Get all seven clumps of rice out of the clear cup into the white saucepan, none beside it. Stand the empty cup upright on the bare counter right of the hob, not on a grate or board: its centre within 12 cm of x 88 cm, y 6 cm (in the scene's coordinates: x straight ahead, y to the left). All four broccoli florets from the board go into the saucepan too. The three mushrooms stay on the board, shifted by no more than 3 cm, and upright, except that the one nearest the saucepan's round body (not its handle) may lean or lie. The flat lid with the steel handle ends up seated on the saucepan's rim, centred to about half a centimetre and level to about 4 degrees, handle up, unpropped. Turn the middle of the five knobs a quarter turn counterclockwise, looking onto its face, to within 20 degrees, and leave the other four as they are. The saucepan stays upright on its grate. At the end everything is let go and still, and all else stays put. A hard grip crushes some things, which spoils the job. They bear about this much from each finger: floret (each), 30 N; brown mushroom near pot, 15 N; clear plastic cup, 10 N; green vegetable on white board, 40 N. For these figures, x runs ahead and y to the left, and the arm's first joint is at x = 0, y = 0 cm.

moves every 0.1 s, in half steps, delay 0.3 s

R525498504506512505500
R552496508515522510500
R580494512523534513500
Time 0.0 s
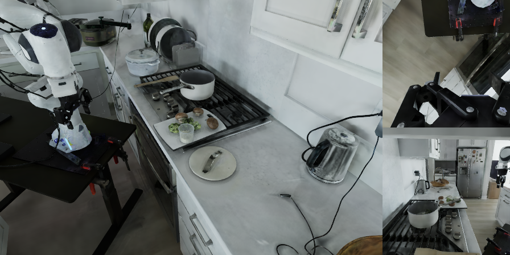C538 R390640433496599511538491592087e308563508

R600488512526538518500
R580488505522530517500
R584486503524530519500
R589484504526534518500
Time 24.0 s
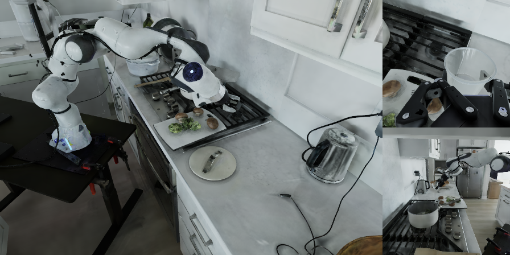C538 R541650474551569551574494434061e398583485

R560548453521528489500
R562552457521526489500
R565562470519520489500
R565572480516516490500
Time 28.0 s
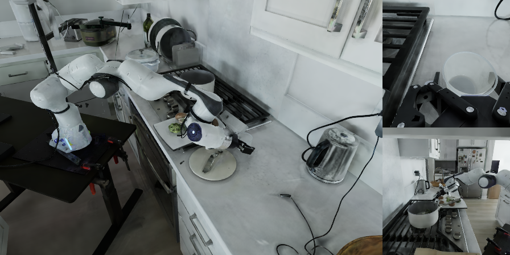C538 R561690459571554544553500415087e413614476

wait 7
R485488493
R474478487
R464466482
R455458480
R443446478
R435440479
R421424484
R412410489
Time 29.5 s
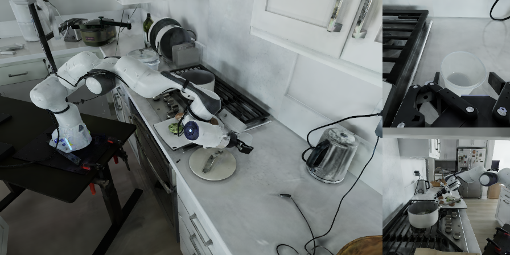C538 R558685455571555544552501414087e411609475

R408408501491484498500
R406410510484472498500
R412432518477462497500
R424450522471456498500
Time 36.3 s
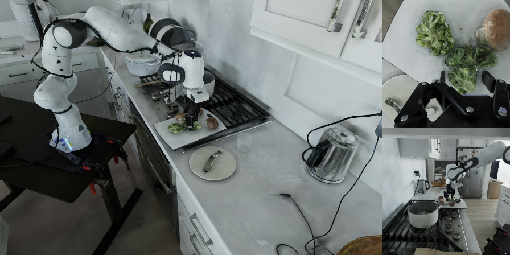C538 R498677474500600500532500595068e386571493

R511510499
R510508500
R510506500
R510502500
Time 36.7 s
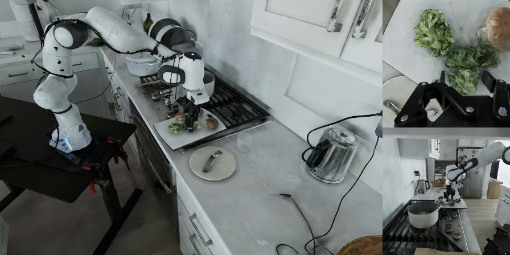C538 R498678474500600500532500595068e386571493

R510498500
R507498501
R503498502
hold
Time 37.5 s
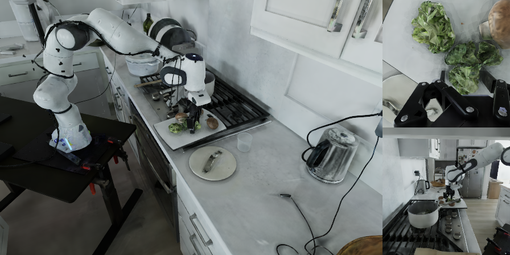C538 R499679474500600500532500595068e388572493

R496500502
R496500502
hold
hold
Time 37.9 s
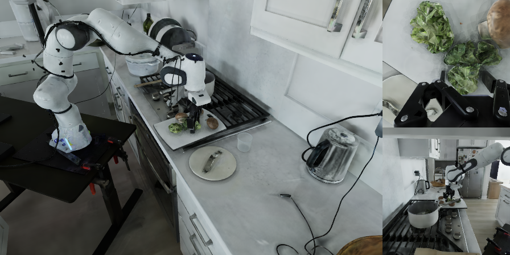C538 R499679474501600500532500595068e388572493

hold
R500498500499498502460
R500498500499498502460
R500498500500498500460
R501500498498500499460
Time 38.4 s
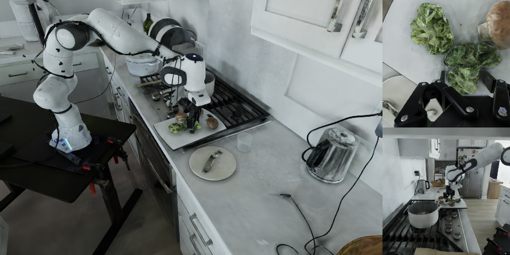C538 R499679474500600501532500595067e388572493

R500502500498500499460
R500502500498500499460
R500502500498500499460
R500502500498500499460
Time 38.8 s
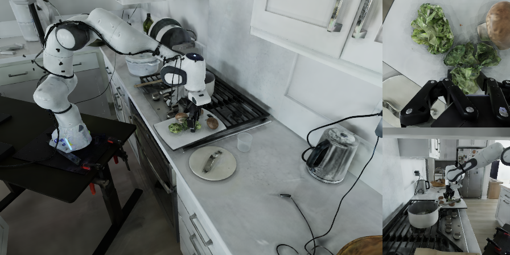C538 R499679474500600501532500595046e388572493

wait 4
R500476497
R500452497
R500414503
R497380510
R498372547497502500490
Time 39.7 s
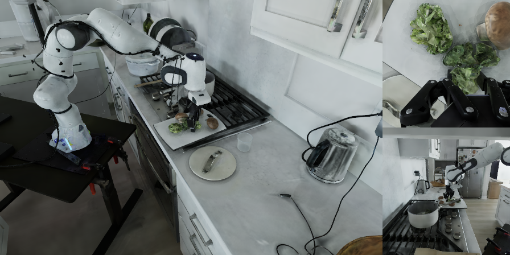C538 R499678475500600501532499595046e387572493

R501378580497502498490
R500406597
R500432597496504499490
R499448586494506501490
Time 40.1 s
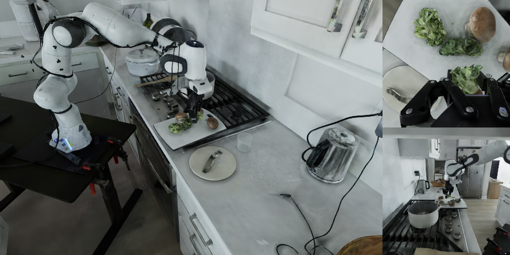C538 R501665478502600501531498595046e384570494

R496464553496506502490
R498466552494506501490
R499464556494506501490
R501458570494504501490
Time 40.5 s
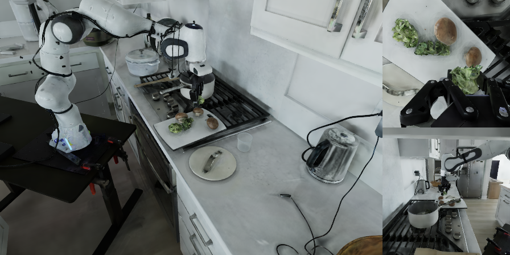C538 R503655494505600500531498595046e381568498

R497462556494504501490
R500464558494504501490
R500466561494506501490
R503466571496506499490
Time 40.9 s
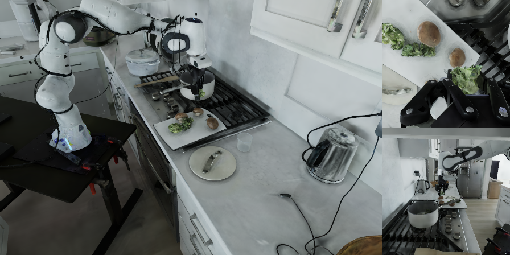C538 R505652505507600500532498595045e381568501

R501472554494504501490
R503476558494504501490
R507480562494506501490
R511480573496506499490
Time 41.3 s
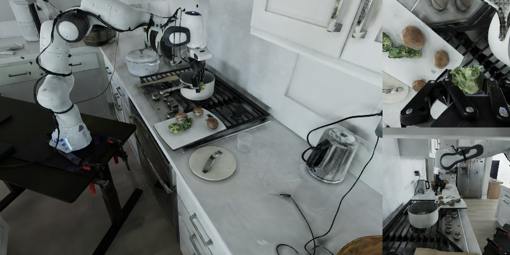C538 R506648518509600499533498594045e381568504

R511484557494504501490
R513488561494504501490
R516490564494506501490
R517490575493506499490
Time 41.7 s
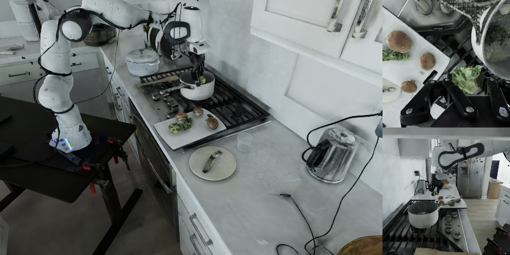C538 R506646527511599499533498594045e381568506

R514492557494506501490
R516492561494504501490
R518494565494506501490
R520492574494506498490
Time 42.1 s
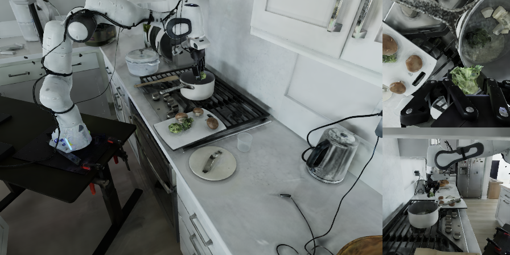C538 R508646539512599498534498594045e383570509

R517494556493506499490
R519514553494504501490
R526532548494504501490
R528542545496506499490
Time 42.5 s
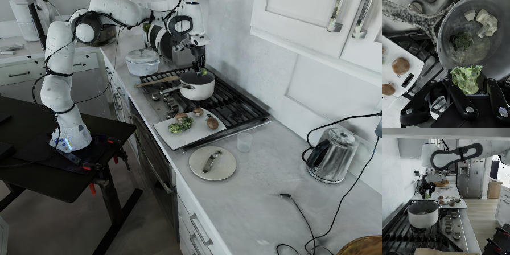C538 R509646550514599497534498594045e386572513

R531560529496506499490
R534572514497504498490
R534570502
R531566494
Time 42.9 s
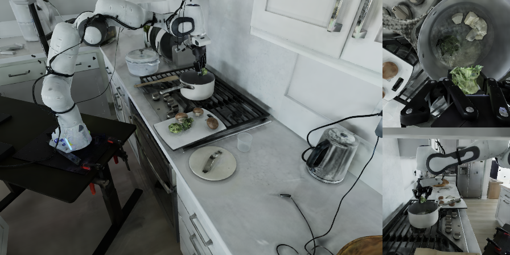C538 R511652559513599496535499594045e390577517

R526558490
R521546486
R517538485
R513526487
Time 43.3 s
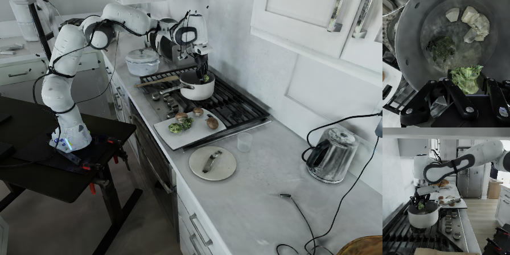C538 R514664561513599496535499594045e394581519

R508522486
R507518488
R506516487
R504518485
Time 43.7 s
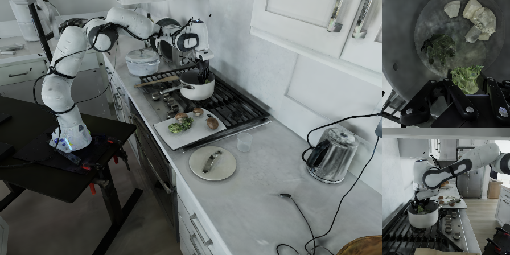C538 R516669561514599496535499594045e396583519

R504518485
R504518485
R504512485497504498522
R504506485497504498522
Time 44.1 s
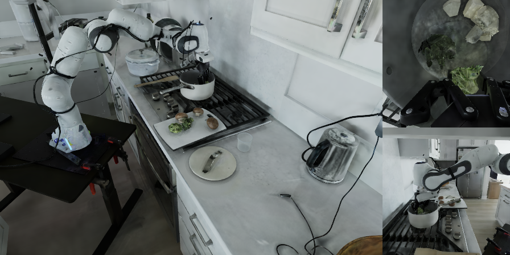C538 R516672561514599496535499594045e397584519

R504500485497504498522
R503498487497504498516
R503498487497504498508
R501498488
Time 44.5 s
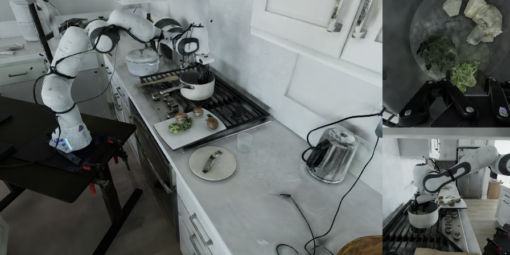C538 R516674561514599496535499594055e397584519

R499500492
R497498495
R497498498
R496496499
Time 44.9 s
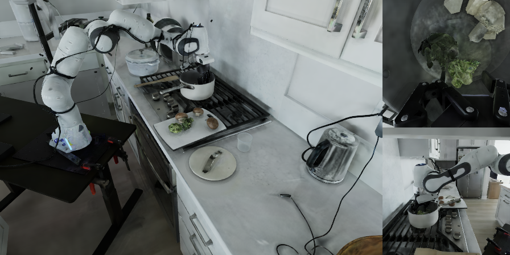C538 R517674559514599495536500593067e398584519

R496496499
R496496499
R496496499
R498498499
R498498499
hold
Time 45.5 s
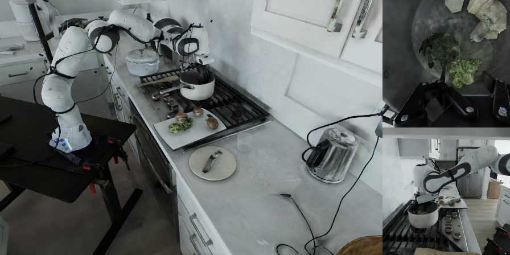C538 R517674559515599494537500593067e397584519

hold
R496472502
R492444504
R485406506499500502506
R477378507498500503506
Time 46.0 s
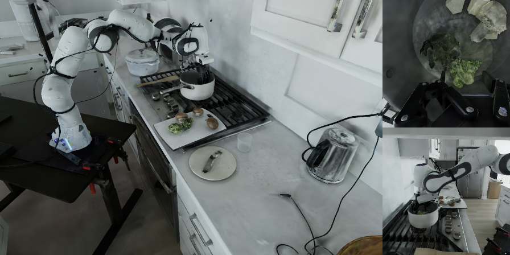C538 R517673559515599494537500593067e397583519

R469362504499496504505
R467358500499494504500
R463394473499486507500
R461432449500476510500
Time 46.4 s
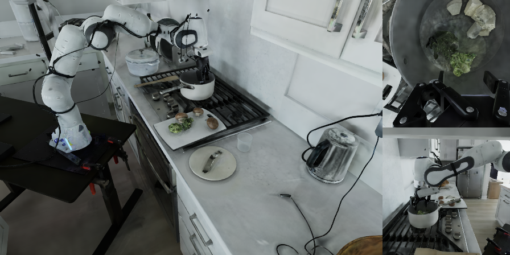C538 R515661559516598494537499593073e393580518

R459466432501472511500
R455492421503470512500
R448504421504468514500
R445506424506466512500
